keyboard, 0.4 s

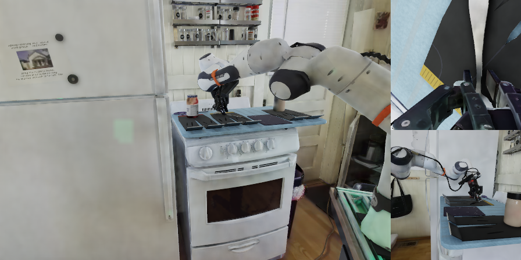R 164 238 1166, 33 88 33, -62 47 -63, 24. Camera 311, -1 28 96, 100 4 0

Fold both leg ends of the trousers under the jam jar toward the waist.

> a28 r28 s66 k5 e8 j6 z18
